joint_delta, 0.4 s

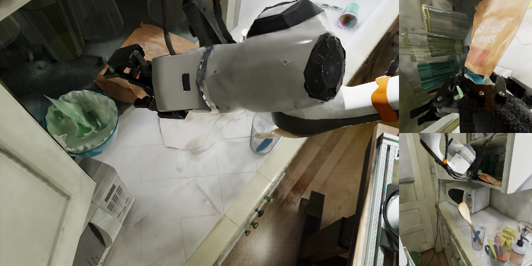R joints -5 -6 9 -127 -64 175 -22, 668 103 410, 82 -4 -56, -56 3 -83, 72. Camera 432 353 870, 17 -42 -89, -93 -36 0

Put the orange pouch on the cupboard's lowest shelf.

R505430500427493505519501
